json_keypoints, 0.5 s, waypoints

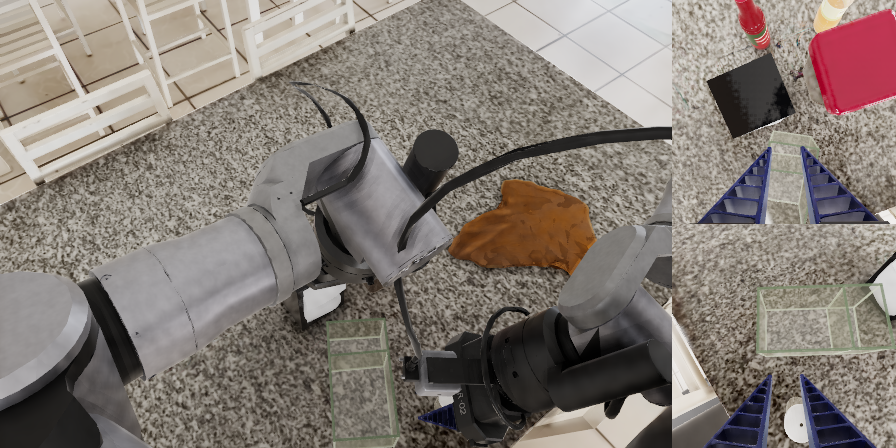R 200 47 97, 29 50 -82, 86 -51 0, 30. L 375 51 171, 30 -10 -95, -34 -94 0, 30. Camera 121 230 770, 46 -30 -84, -55 -83 0
{"right": {"points": [164.3, -13.0, 194.9, 178.0, 59.4, 97.0, 221.1, 33.8, 97.0]}, "left": {"points": [339.3, 63.4, 285.2, 366.4, 27.2, 171.3, 383.6, 74.6, 171.5]}}

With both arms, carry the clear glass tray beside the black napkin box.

{"right": {"points": [172.5, 64.0, 207.8, 178.3, 124.1, 101.1, 221.7, 98.8, 101.0]}, "left": {"points": [320.2, 107.8, 218.7, 333.1, 70.8, 102.5, 357.7, 114.5, 102.1]}}
